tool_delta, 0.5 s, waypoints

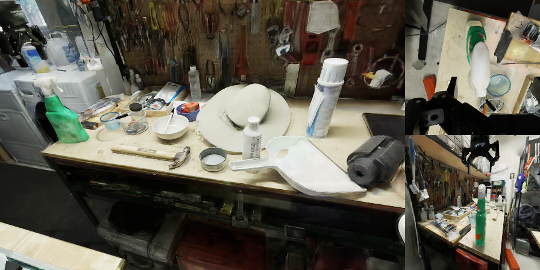R -568 133 676, 0 100 1, 5 -1 100, 88. Camera 441, -5 57 82, 100 8 0

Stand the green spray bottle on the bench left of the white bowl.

R499497495502500499501
